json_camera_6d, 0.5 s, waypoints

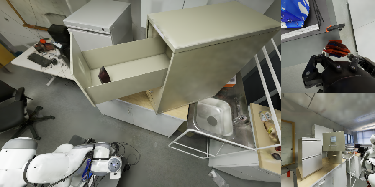R -206 571 966, -14 48 87, 62 -64 45, 87. Camera 1224, 0 -56 -83
{"arm": {"position": [-0.206, 0.571, 0.966], "rotation": [-0.771, -0.603, 0.207, 0.621, -0.638, 0.455], "gripper": 0.087}}

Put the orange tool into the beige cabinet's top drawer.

{"arm": {"position": [-0.207, 0.573, 0.977], "rotation": [-0.769, -0.603, 0.213, 0.627, -0.643, 0.441], "gripper": 0.048}}
